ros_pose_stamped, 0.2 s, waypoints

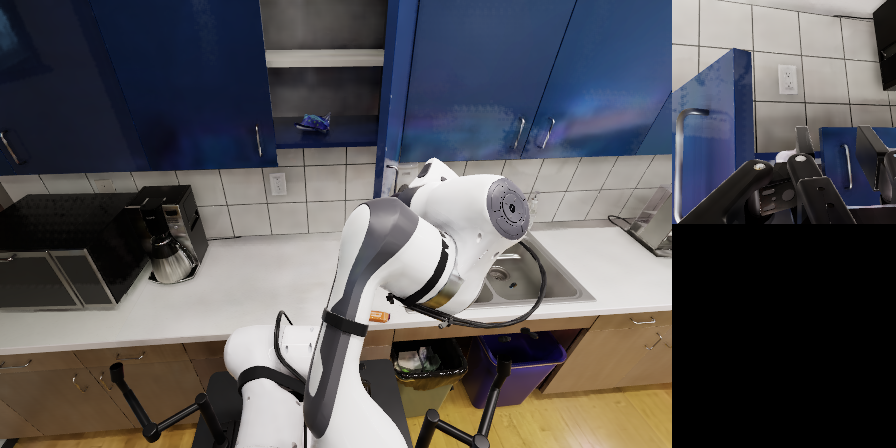R 139 -193 858, 80 27 -54, -30 95 3, 32. Camera -404 -76 1219, 82 -7 -57, -8 -100 0
pose: {position: {x: 0.1390, y: -0.1932, z: 0.8581}, orientation: {x: -0.129, y: 0.867, z: 0.086, w: 0.474}}
gripper: {position: 0.0318}

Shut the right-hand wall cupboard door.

pose: {position: {x: 0.1592, y: -0.2394, z: 0.8574}, orientation: {x: -0.187, y: 0.866, z: 0.097, w: 0.453}}
gripper: {position: 0.0315}
